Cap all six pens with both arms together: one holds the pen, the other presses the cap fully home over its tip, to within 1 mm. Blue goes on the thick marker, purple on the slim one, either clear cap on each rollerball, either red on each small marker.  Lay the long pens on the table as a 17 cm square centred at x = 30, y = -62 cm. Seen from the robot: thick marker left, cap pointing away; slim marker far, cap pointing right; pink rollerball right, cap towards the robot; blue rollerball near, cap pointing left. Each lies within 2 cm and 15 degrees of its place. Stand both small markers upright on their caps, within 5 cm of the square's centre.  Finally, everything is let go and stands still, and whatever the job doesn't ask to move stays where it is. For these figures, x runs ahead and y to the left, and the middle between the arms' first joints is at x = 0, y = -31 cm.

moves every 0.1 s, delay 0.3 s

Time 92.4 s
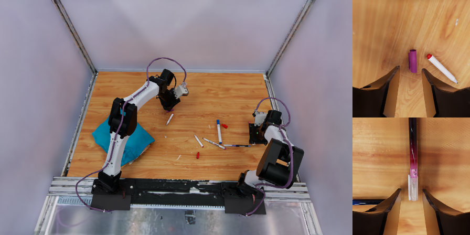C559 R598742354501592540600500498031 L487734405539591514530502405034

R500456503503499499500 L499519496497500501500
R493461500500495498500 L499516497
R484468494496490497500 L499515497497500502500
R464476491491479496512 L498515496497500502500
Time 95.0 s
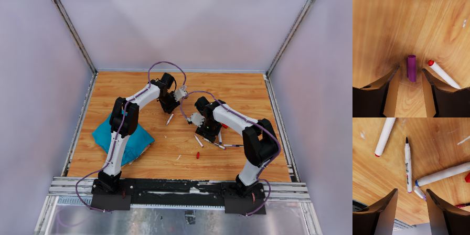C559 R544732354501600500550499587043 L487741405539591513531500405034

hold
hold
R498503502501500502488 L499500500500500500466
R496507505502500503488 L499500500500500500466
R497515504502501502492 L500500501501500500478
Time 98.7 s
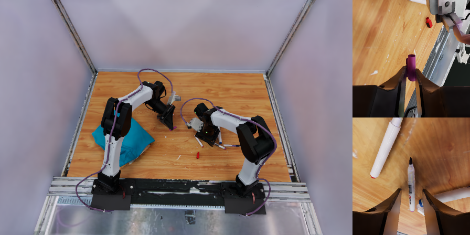C559 R543743353500600500550500587031 L492723366570559460539421453013

hold
hold
hold
hold
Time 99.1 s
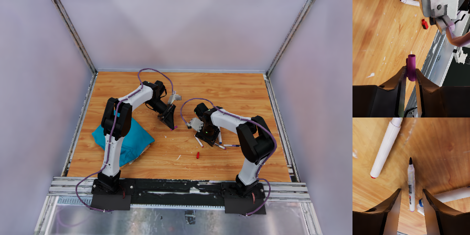C559 R543743353500600500550500587031 L493722366572557460537420453013

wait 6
R500500501500500500469
R500500501500500500469
R500500501500500500481
R499500501500500500492
R499500501500500500492
R499500501500500500492
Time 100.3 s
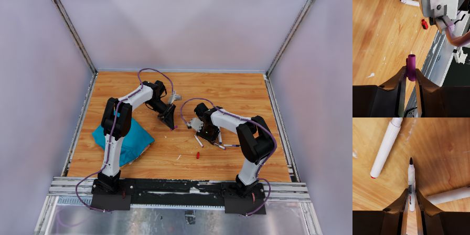C559 R543743353500600500550500587009 L493722366572557460537420453013

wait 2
R500500499500500499492
R501500498499500499492
R503495495498500498492
R506490493496500497492
R505478494497500498492
R503466499
R497459509504496501492
R494456516508493502492
R487461524514483502492
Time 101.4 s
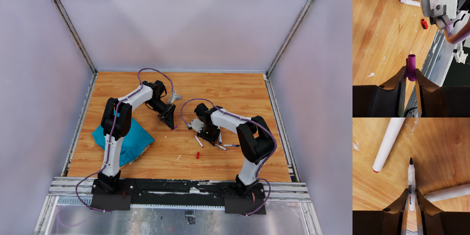C559 R544741351502600496550502587009 L493721366572557460537420453013

R482466531518475501492
R468468541526463502492
R456466550533455504492
R447467558540450506492
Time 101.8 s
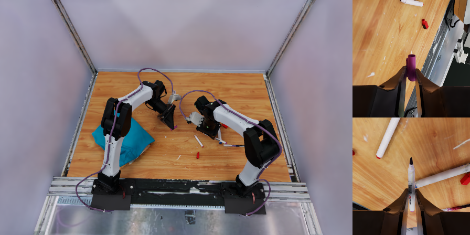C559 R542730356498600504544497590009 L493721366572557460537420453013

R443469562543447507492
R451484554540451505492
R458497547536455502492
R466504535529465501492
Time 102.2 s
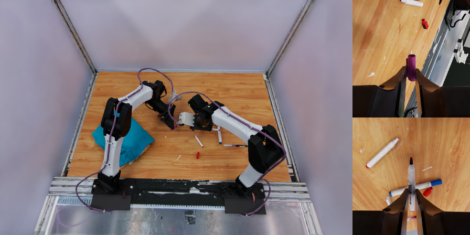C559 R532723365489597523512478597009 L493721366572557460537420452013

R468504526523472502492
R469498517517481503492
R469495509512487503492
R472495503508492503492
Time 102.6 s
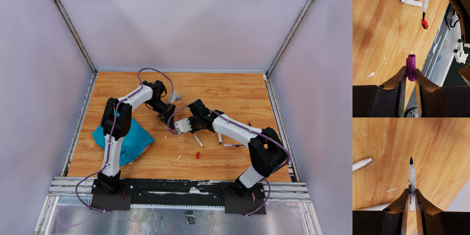C559 R522725376472586542470450581009 L493721366572557460537420452013

R477498500505495502492
R485501502504497502492
R490501504503499501492
R493501506503499501492
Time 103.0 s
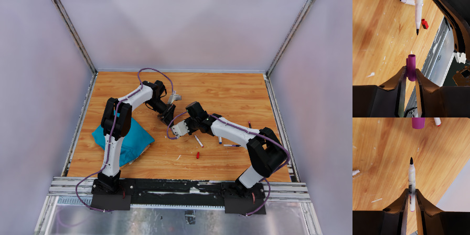C559 R515724377465581546461442572009 L493721366572557460537420452013

R494502505503500501492
R494502505503500501492
R494501505503500501492
R496502504
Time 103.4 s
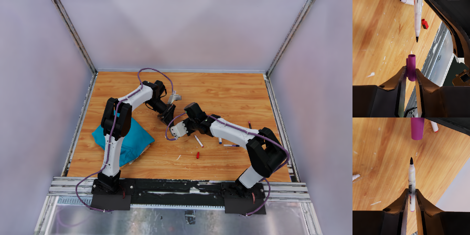C559 R513723377464581546460442571009 L493721366572557460537420452013

R498501503
R500501502
hold
hold
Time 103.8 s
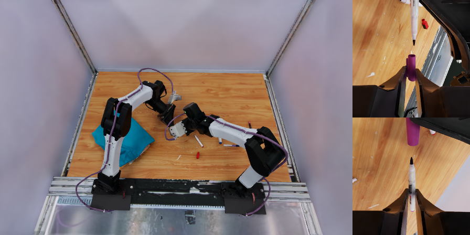C559 R512724378462580547460440569009 L493721366572557460537420452013

hold
hold
hold
R498501498
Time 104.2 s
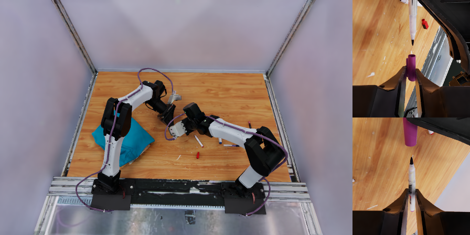C559 R512724378462579548461439569009 L493721366572557460537420452013

R496501496
R493500495
R491500495
R494499497
R497498499
R499496501
R499496502
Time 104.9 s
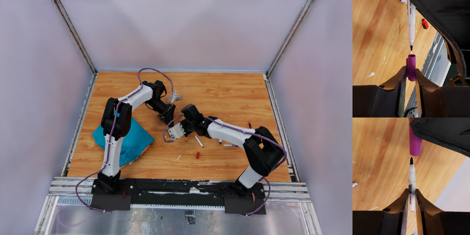C559 R510724377462579548459440568009 L493721366572557460537420452013

R499496502
R499496502
R499496502
R499496502
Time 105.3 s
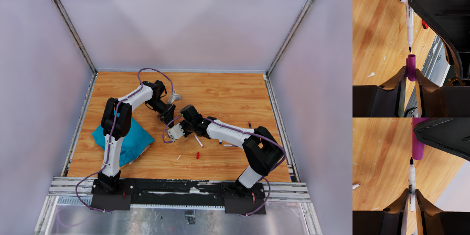C559 R509725376463580548458440568009 L493721366572557460537420452013

R499496502
R499496502
R499496502
R499498501
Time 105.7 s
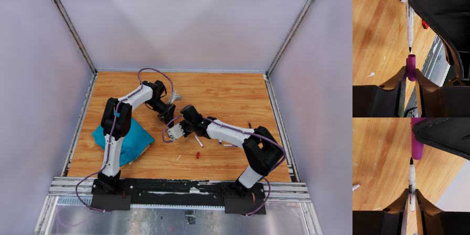C559 R509725376463580548460440569009 L493721366572557460537420452013

hold
hold
hold
hold
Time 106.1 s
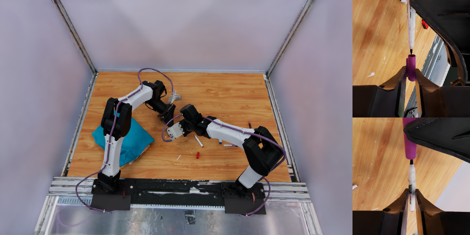C559 R509724377462579548460439569009 L493721366572557460537420452013

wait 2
R499500499
R498500498
R497500498
R496500497
R495499497
R495499497
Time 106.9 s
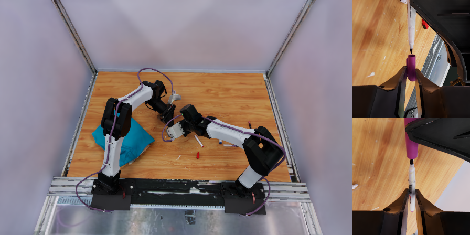C559 R509724376463579548460440569009 L493721366572557460537420452013

R496499498
R497499499
hold
hold
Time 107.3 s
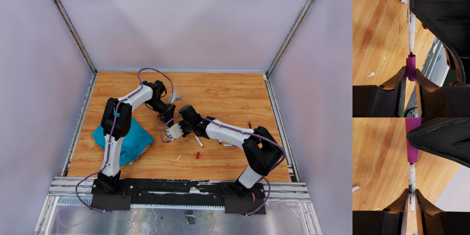C559 R508724376463579548460440569009 L493721366572557460537420452013

R497499498
R495499496
R492499494
R491499494
R491499494
R492499494
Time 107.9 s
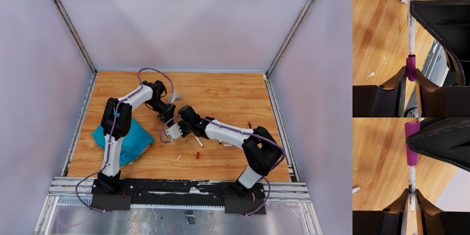C559 R507724375463579548460440569009 L493721366572557460537420452013

R493500494
R492500494
R491500494
R490499494 L501500501501500499490
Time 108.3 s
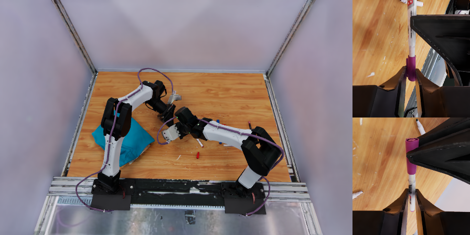C559 R504723373462579548460439569009 L493721366572557460537420453013

R490499494499499501492 L503500503502500498490
R490499495499498502492 L505499506503500496490
R489499495499497503492 L506498507504500495490
R487498494499496504492 L507498508505500495490
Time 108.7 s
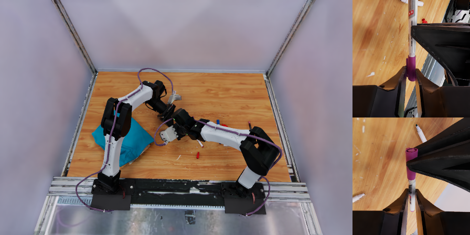C559 R502723372464580549460440569009 L493721366571557460537420453013

R488498494499496504492 L507498507504500495490
R488498494499496504492 L507498507504500495490
R488498494499496504492 L507498507504500495490
R488498494499496504492 L507498507504500495490
R488498494499496504492 L507498507504500495490
R488498495499496504492 L507498507504500495490
R489499495499496503492 L506498507504500495490
R489498495499496503492 L506498507504500496490
R489499495499496503492 L506498506504500496490
R492499496499497503492 L504499505503500497490
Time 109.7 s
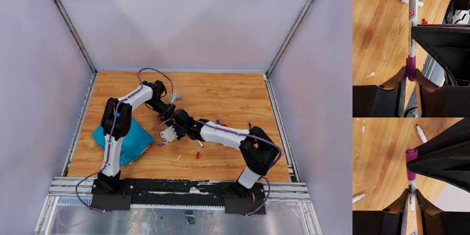C559 R502723372465580549460440569009 L493721366572557460537420452013

R492499496499497503492 L504499504503500497490
R492499496499497503492 L504499504503500497490
R492499496499497503492 L504499504503500497490
R492499496499497503492 L504499504503500497490
R492499496499497503492 L504499504503500497490
R492499496499497503492 L504499504503500497490
R492499496499497503492 L504499504503500497490
R492499496499497503492 L504499504503500497490
R492499496499497503492 L504499504503500497490
R495500497499498502492 L501499501501500499490
R498500499499499501492 L499500498499500501490
R497500498 L499500498499500501520
R497500498 L499500498499500501520
R497500498 L497500497499501501518
R508500507501503498492 L493499489495501504500
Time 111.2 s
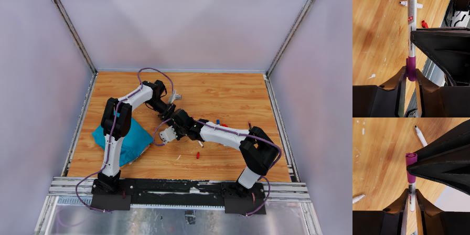C559 R501723372464579549460439569009 L493721367572557461536420452014

R511500509501504498492 L486495486492502505500
R512501507500504498492 L480491485491502505500
R520502507497508498492 L470485490491501505500
R527502507494512499492 L463481492490500506500
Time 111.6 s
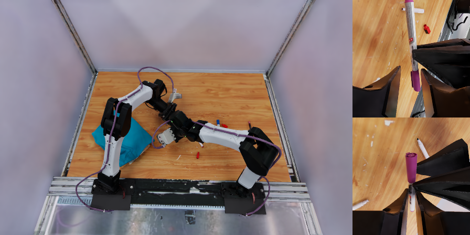C559 R498723369460579545458440568009 L494722369574556463534422448032

R543498512489525501492 L462483494490499506500
R555494515485535503492 L465486493490498507500
R559490513481545506492 L474493486489500507500
R559489509479551508492 L482497481488501507500
